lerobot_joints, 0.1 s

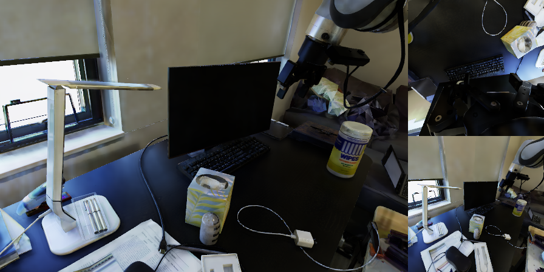R joints -10 -24 -12 -143 0 134 2, 165 447 360, 1 24 -97, -93 36 8, 88. Camera -543 243 571, 73 51 -46, 60 -79 8
{"j1.pos": -9.5, "j2.pos": -24.0, "j3.pos": -12.1, "j4.pos": -142.7, "j5.pos": -0.1, "j6.pos": 133.7, "j7.pos": 1.9, "grip.pos": 100}

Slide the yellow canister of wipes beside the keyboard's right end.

{"j1.pos": -10.1, "j2.pos": -21.0, "j3.pos": -14.1, "j4.pos": -146.3, "j5.pos": 1.2, "j6.pos": 142.3, "j7.pos": 2.0, "grip.pos": 100}
